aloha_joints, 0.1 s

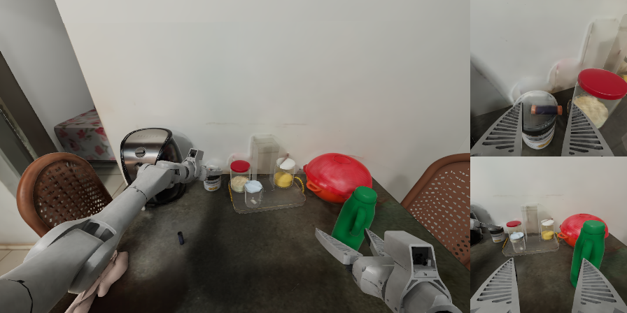R joints -144 5 9 -165 5 -24 8, 211 -255 236, 93 2 -38, 1 -100 -3, 119. L joints 34 22 26 -65 -25 31 -15, 673 138 127, 79 -37 -50, -42 -91 0, 85. Base. Camera -117 26 662, 87 0 -50, 0 -100 -1
[0.602, 0.378, 0.454, -1.139, -0.428, 0.544, -0.255, 0.71, -2.506, 0.082, 0.150, -2.885, 0.096, -0.416, 0.134, 0.99, 0.000, 0.000, 0.000]

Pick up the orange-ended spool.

[0.602, 0.378, 0.454, -1.139, -0.428, 0.544, -0.255, 0.66, -2.506, 0.082, 0.150, -2.885, 0.096, -0.416, 0.134, 0.99, 0.000, 0.000, 0.000]
